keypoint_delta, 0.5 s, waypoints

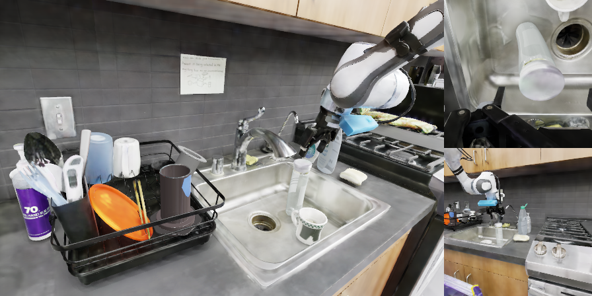R 309 282 716, -14 97 21, -83 0 -56, 89. Camera 408, 3 37 93, 100 -8 0

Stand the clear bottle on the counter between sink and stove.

R490561515499499500500500500
